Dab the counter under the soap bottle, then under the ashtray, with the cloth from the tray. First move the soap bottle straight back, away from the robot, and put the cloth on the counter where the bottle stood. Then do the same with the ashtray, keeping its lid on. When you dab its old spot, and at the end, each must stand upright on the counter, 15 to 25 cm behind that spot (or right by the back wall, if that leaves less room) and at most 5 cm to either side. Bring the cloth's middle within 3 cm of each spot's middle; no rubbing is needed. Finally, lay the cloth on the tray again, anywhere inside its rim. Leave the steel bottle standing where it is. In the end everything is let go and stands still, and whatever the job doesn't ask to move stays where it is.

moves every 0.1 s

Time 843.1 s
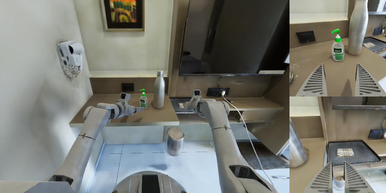C528 R582616441507549587600501491035e559591289 L488614432537544582591500459098e433592284 E500527

R503506486 L501503488 B520511498
R504507486 L502503487 B520511497
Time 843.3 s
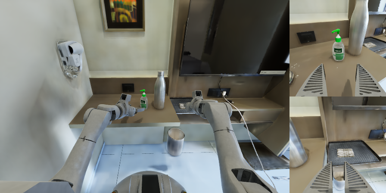C528 R583616439507548587600501491035e559592287 L489615430536543582592500460098e434593282 E500527

R503507486 L502503487 B520511497
R503506486 L502503487 B520511497
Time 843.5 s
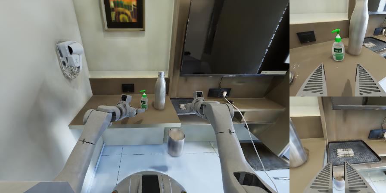C527 R582617437506548587600501492035e559593285 L488615426536544583592500460098e434594279 E500527

R503506486499499500500 L501502488 B520511497
R504506487 L501502488 B520511497
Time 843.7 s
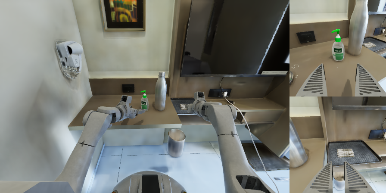C528 R583617436507548587600501491035e558594285 L489615427537544582591500459098e432595280 E500527

R504507486 L502502488 B520511497
R503506486498499500500 L502503488500498500500 B520511497
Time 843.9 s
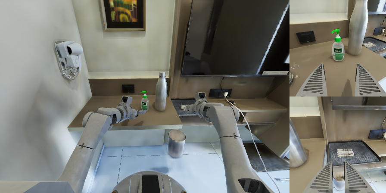C528 R582619431507548587600501491035e557597281 L488617422537543582591500459098e430598276 E500527

R503506486 L501503488 B520511497
R504505487 L502503487 B520511497
